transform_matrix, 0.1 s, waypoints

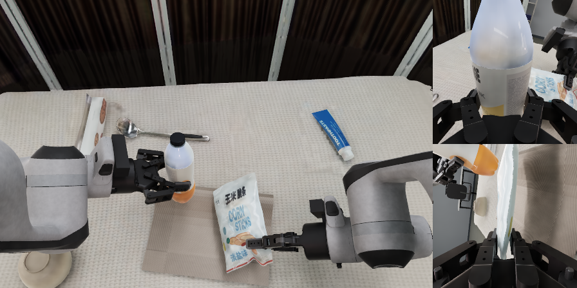R 329 -94 94, 11 91 -40, 15 -41 -90, 16. L 479 67 154, 15 -92 -37, -96 -23 18, 55. Camera 123 5 878, 51 -3 -86, -5 -100 0
right matrix: 0.983 0.145 0.110 0.329 -0.041 -0.415 0.909 -0.094 0.178 -0.898 -0.402 0.094; gripper: 0.016
left matrix: 0.253 -0.955 0.155 0.479 -0.325 -0.234 -0.916 0.067 0.911 0.181 -0.369 0.154; gripper: 0.055

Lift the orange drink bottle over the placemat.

right matrix: 0.981 0.156 0.119 0.338 -0.050 -0.390 0.919 -0.087 0.190 -0.907 -0.375 0.091
left matrix: 0.145 -0.986 0.077 0.480 -0.306 -0.119 -0.944 0.081 0.941 0.113 -0.319 0.158; gripper: 0.034
